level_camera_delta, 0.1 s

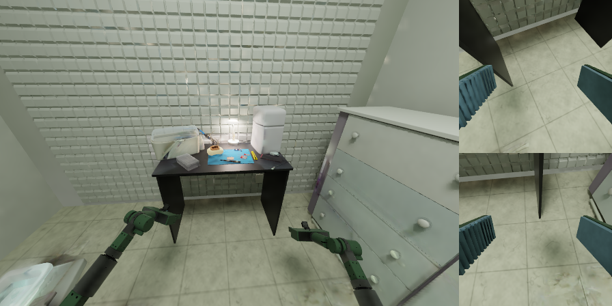R 390 764 549, -3 69 73, 100 4 0, 86. L -319 692 590, 21 72 66, 94 3 -33, 86. Base. Camera 539, 0 46 89, 100 0 0

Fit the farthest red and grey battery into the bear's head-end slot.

L534423518499526508500
